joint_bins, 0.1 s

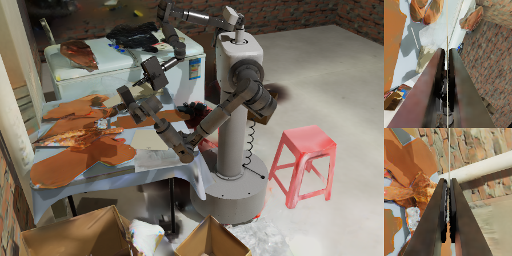R joints 15 90 -18 -111 13 67 39, 538 28 246, 78 59 -22, 38 -16 91, 1. L joints -131 -91 89 -108 -67 97 -78, 583 183 256, 28 -92 -28, 37 -17 92, 3. Camera 408 1623 1056, -8 -82 -56, -99 10 0

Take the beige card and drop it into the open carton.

127 127 128 128 125 127 129 0 128 128 128 128 128 128 128 0
